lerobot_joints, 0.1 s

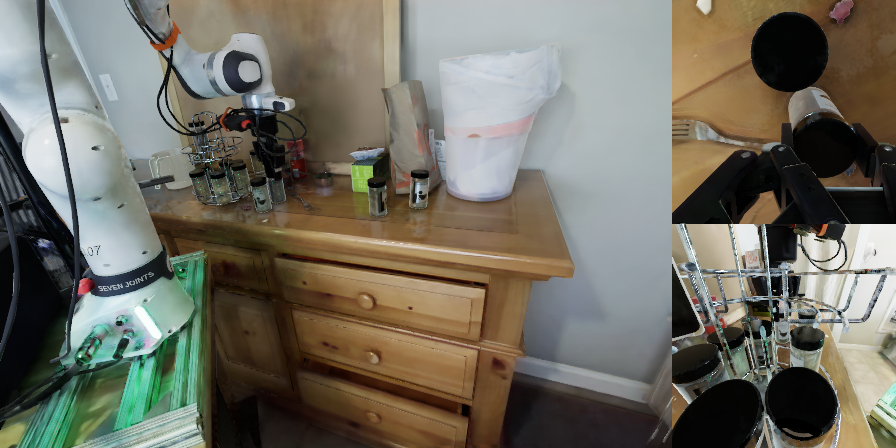R joints 17 -5 29 -146 2 141 25, 311 320 80, 0 0 -100, -34 94 0, 45. Camera 208 -588 357, 25 85 -45, 94 -33 -10
{"j1.pos": 16.5, "j2.pos": -5.2, "j3.pos": 29.5, "j4.pos": -146.1, "j5.pos": 2.3, "j6.pos": 140.9, "j7.pos": 25.0, "grip.pos": 52}

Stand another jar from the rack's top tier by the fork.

{"j1.pos": 16.5, "j2.pos": -5.2, "j3.pos": 29.5, "j4.pos": -146.1, "j5.pos": 2.2, "j6.pos": 140.9, "j7.pos": 25.0, "grip.pos": 70}
